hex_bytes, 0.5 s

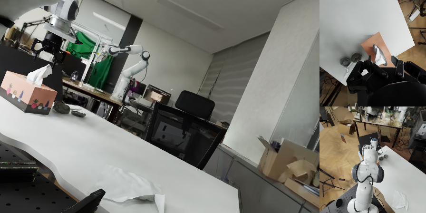R -567 65 959, 1 100 -2, -84 0 -55, 76. Camera 281, 1 3 100, 92 -39 0

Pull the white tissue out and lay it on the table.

8057FE8A27F6800811B0F
